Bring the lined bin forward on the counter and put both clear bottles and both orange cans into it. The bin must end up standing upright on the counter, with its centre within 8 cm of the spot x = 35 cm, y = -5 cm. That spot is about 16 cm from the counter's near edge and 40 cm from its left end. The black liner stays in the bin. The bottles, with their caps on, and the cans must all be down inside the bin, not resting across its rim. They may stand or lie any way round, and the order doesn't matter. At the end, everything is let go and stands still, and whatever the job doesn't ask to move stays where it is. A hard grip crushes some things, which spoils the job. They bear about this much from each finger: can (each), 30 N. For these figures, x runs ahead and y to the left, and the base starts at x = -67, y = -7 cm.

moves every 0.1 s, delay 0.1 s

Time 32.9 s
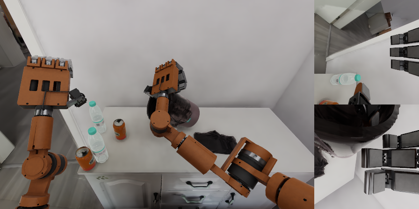C538 R520608420549585521423553464000e560612303 L408594372475591534416462539089e412637241 E492538

L471570459487482497500e511503455
L479552464490486497500e508500466
L489529478494492498500e505499481
L496511491497497499500e502499493
L500502498
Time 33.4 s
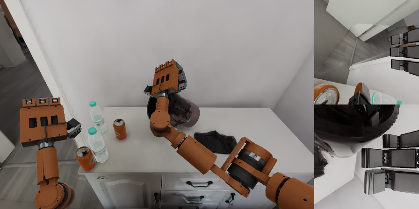C538 R520608420549585521423553464000e560612303 L398617357474596514408471525089e416638224 E492538

hold
hold
hold
L518519487496500493500e513496487
L552550460489498478500e540486463
L558554453487496474500e546481459
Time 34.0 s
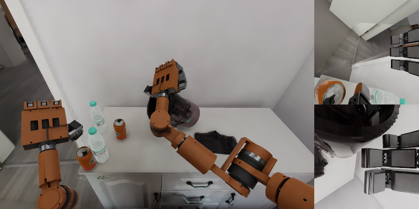C538 R520608420549585521423553464000e560612303 L409625350487599507404486526089e420637221 E492538

L530527474492497486500e525488480
L506507494498499497500
hold
hold
hold
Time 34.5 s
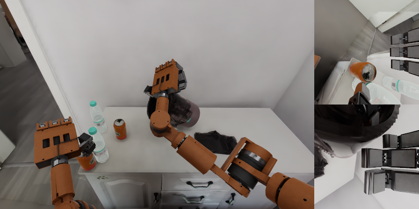C538 R521608420549585521423553464000e560612303 L417633343500600500403500524090e428634212 E492538

hold
L502509500e494502499
L503529499e481506497
L501543498e471509496
L497535497e475507497
L498515498e489503499
